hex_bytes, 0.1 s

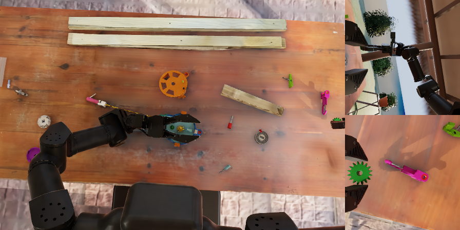R 646 1076 218, -8 98 19, 97 3 26, 44. L 88 987 176, 97 -20 -11, -7 17 -98, 43. Camera 1122, 0 97 23, 100 0 0

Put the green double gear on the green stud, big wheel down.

8596C67A98F2878837FFF800800800800800800978
